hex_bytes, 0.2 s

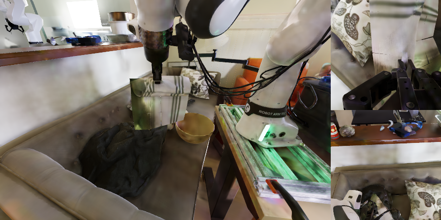R -30 154 506, -3 84 54, 4 54 -84, 10. Camera 681, 0 50 87, 100 0 0

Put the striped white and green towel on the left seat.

9C395790A79A8F094AFFE
